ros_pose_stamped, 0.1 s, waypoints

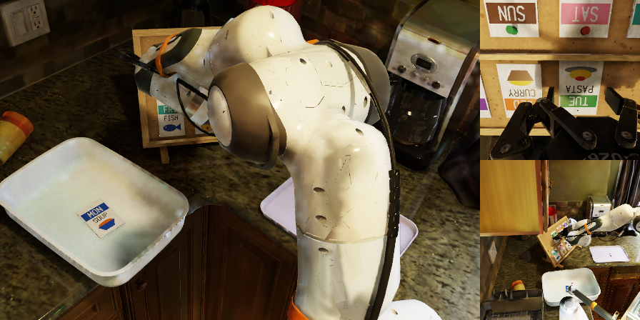R 773 194 186, 80 15 -58, -18 98 0, 75. Camera -255 192 837, 73 -8 -68, -4 -100 8
pose: {position: {x: 0.7725, y: 0.1940, z: 0.1860}, orientation: {x: -0.083, y: 0.884, z: 0.041, w: 0.459}}
gripper: {position: 0.0751}

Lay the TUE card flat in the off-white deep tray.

pose: {position: {x: 0.7760, y: 0.1950, z: 0.1818}, orientation: {x: -0.085, y: 0.884, z: 0.040, w: 0.458}}
gripper: {position: 0.0747}
